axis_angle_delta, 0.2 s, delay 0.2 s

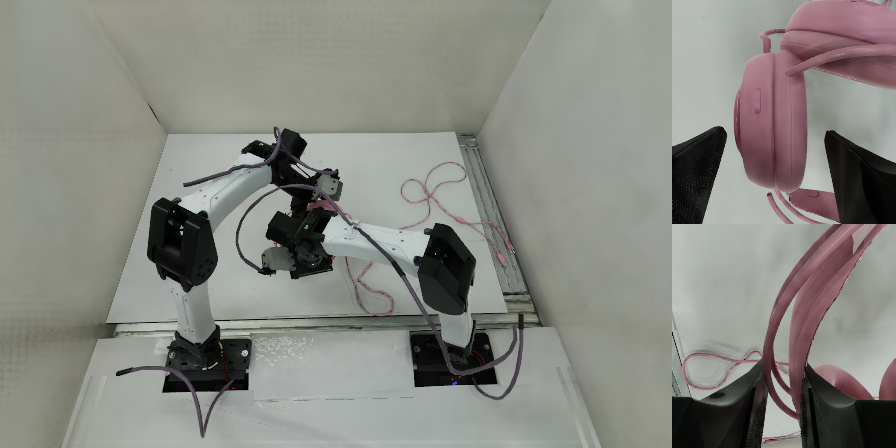R 203 23 103, 14 12 -98, 97 21 16, 20. L 337 25 153, -9 -67 -74, -97 23 -8, 79. Camera -121 -4 857, 51 -2 -86, -2 -100 0

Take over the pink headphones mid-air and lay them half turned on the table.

right rotation: -0.15 -0.12 0.98 0.1; gripper: 0.0
left position: 0.4 -0.2 -0.4; rotation: -0.03 0.26 0.97 0.2; gripper: 7.8
